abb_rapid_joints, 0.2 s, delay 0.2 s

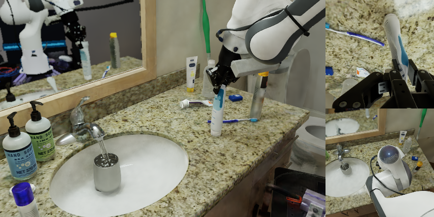R joints -27 -23 -2 -159 -18 157 28, 396 -223 170, 27 -26 -93, 69 72 0, 19. Camera 246 626 527, 33 -83 -45, -93 -37 0
MoveAbsJ [-27.2,-23.2,-1.7,-159.3,-17.6,157.2,28.4], vmax, fine, tool0;
g_MoveTo 19.4;

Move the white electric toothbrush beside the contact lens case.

MoveAbsJ [-25.1,-26.7,-1.9,-157.7,-16.0,152.0,27.6], vmax, fine, tool0;
g_MoveTo 0.4;
